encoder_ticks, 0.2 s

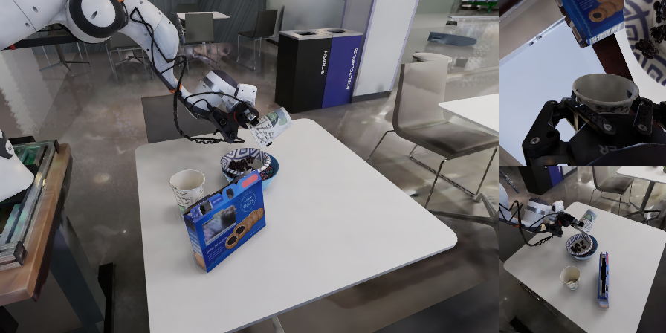R joints 25 69 -17 -69 -67 88 76, 687 -113 170, 0 -100 3, 51 -2 -86, 81. Camera 401 -761 553, 29 76 -57, 94 -35 1
2331,2833,1851,1258,1281,3044,2910,81

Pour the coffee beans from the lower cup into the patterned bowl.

2330,2833,1850,1255,1293,3059,3012,81
